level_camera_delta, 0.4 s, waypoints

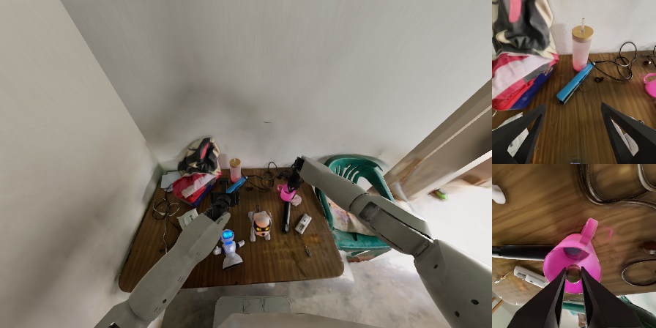R 286 774 516, -9 99 -10, 31 13 94, 24. L -95 658 411, 0 61 79, 100 1 -1, 88. Base. Camera 865, 1 73 69, 100 -1 0

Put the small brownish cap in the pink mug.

R499513499500500500489 L500500500500500500502 B500500500
